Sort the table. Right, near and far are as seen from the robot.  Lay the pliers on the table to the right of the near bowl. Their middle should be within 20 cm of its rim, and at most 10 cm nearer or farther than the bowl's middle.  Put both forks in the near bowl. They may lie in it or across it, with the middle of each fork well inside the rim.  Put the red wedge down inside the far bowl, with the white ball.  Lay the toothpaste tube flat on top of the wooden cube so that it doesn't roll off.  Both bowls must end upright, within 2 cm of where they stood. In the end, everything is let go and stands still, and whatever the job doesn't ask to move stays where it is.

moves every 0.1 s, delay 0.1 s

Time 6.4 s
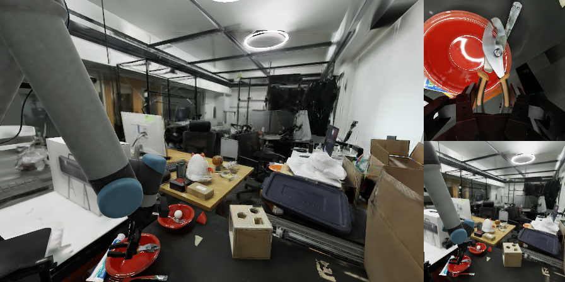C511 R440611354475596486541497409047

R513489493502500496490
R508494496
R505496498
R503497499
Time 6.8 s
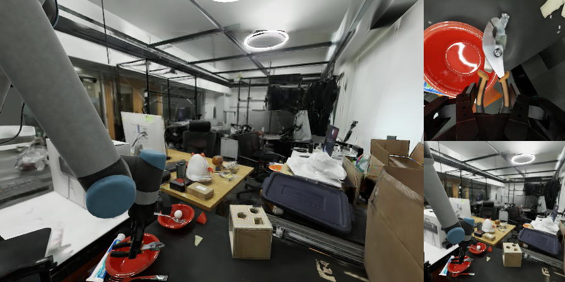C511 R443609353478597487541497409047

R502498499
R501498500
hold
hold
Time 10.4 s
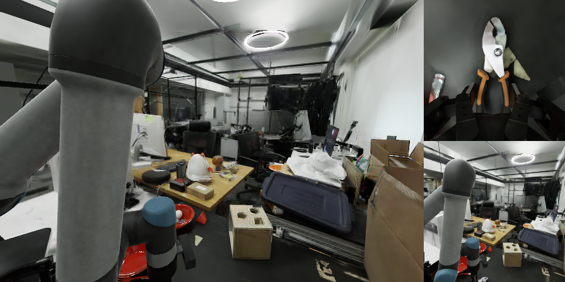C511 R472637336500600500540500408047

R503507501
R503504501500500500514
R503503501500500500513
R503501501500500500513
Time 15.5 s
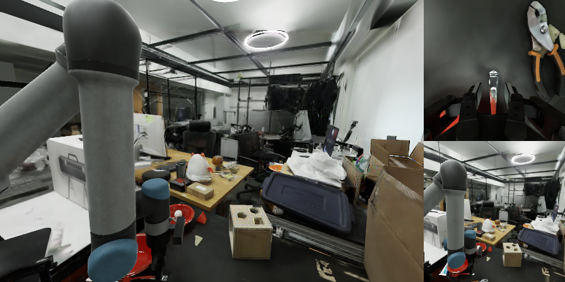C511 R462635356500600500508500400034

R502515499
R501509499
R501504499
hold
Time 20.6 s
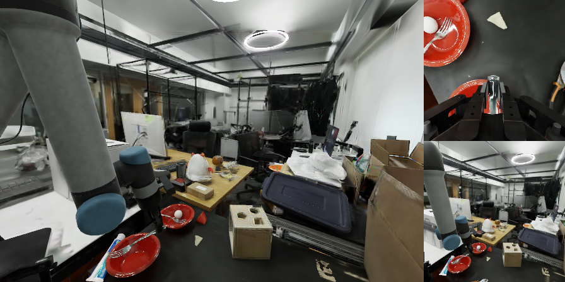C511 R456609378516596523565507424015

R475520549511456481490
R478515537509466484490
R484510524506477489490
R489506514504486493490
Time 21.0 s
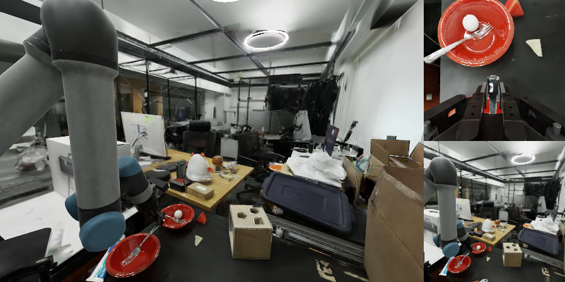C511 R451613388519591536586503448015

R494503507502493497490
R496502503501496499490
R498501502
R498501501
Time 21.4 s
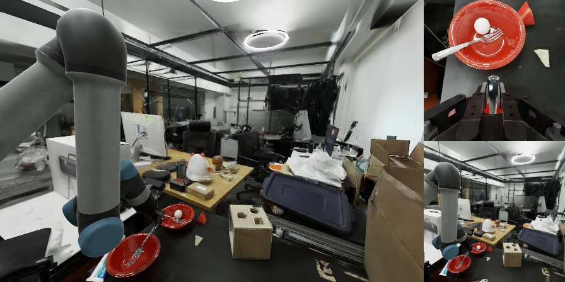C511 R449614391520589540590500456015

hold
hold
hold
hold
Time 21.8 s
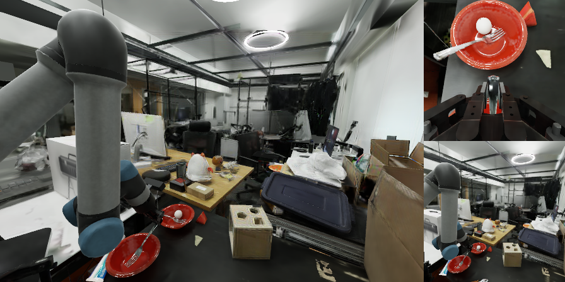C511 R449614391519589540590500457015

R500505500
R500510500
R500515500
R501518500
R501517500
R501515499
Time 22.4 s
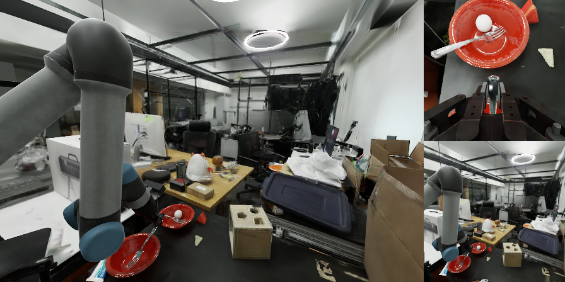C511 R449618391519590540590500457015

R501511499
R501508499
R501505500500501500519
R501503500500501500519
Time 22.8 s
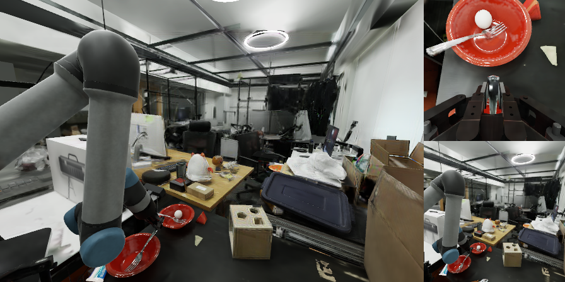C511 R449621391519590540590500457015

R501501500500501500519
R501500500500501500519
R501500499500500499516
hold
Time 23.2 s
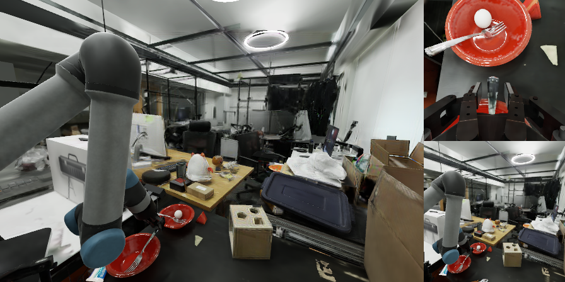C511 R449621391519590540590501457034

hold
hold
hold
hold
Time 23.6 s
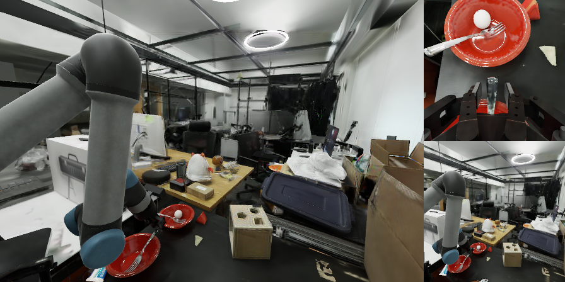C511 R449621391520589541590500457034

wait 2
R499489500
R499478501
R495464512498503503500
R490453522497506505500
R488455529496508506500
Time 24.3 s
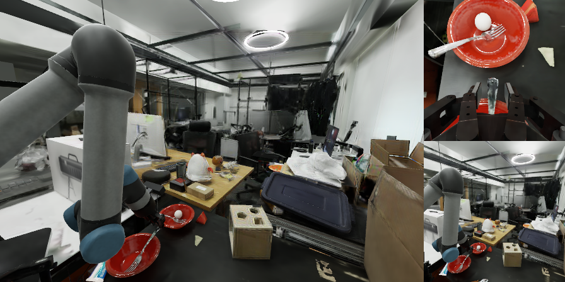C511 R448616392519590539590500456034

R487459533496509506500
R490470526497507504500
R494480519498505503500
R497487512499503501500
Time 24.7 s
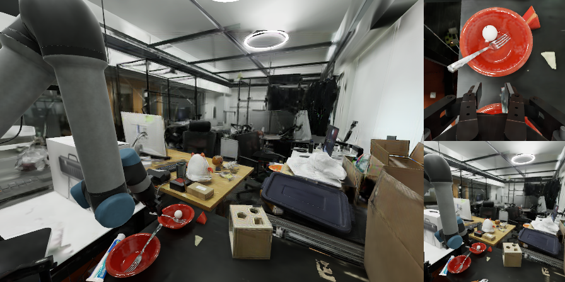C511 R445607398517592535587503450034

R499492507
R500495504
R501496503
R501497503
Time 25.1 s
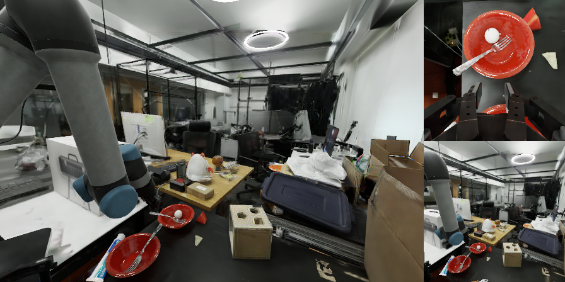C511 R445606400517593534586503449034

R501498502
R501499501
hold
hold
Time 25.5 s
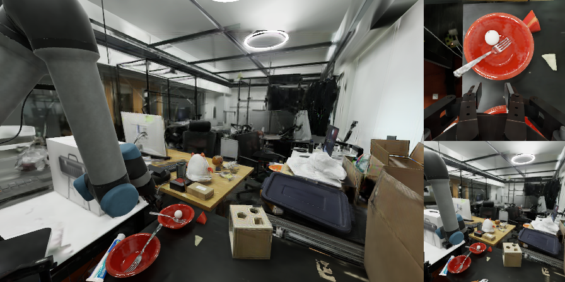C511 R445605400517592534586503449034

hold
R500502501500501501500
R500506504499503504500
R499511509497507509500
R498518514495513514500
R496524519493518519500
R494528523490523523500
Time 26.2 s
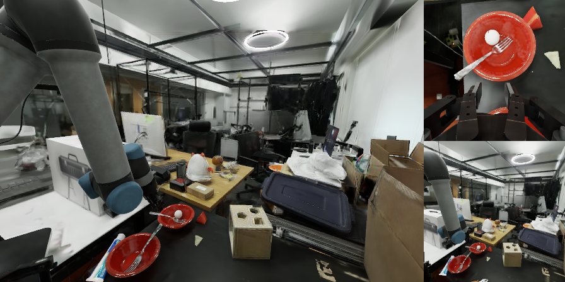C511 R445608403513594531582508443034

R491530526488527526500
R488530527485531528500
R486527527482533528500
R484524526480535527500
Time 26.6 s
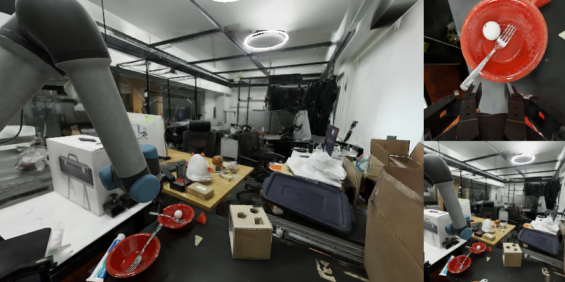C511 R444614408500598522567516427034

R482519525478535526500
R481514522478534523500
R481509519478531521500
R483505516479527517500
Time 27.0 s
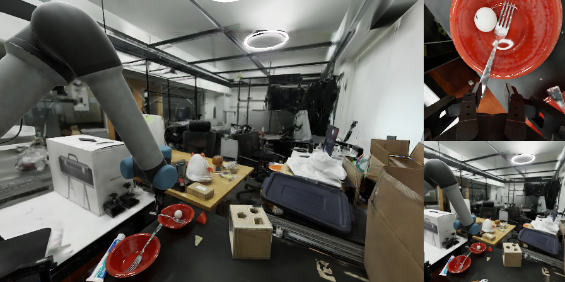C511 R440618415483598508540514409034

R485503512482523514500
R488502508486517510500
R491502505491511507500
R494502502494506504500
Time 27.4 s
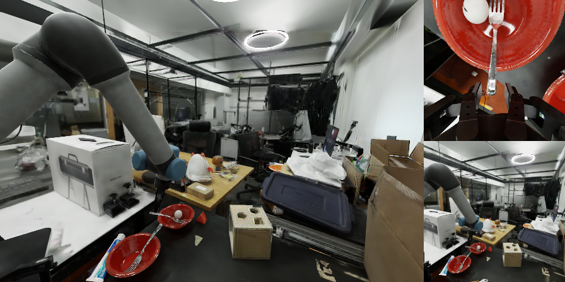C511 R437618418471596497518502402034

R496502500497503502500
R497503499
R497503499
R498503499
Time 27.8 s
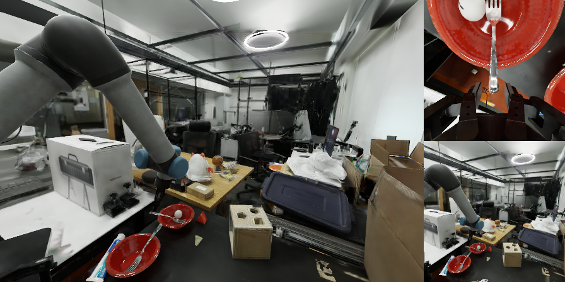C511 R436618419470595495516500401034

R498502499
hold
hold
hold
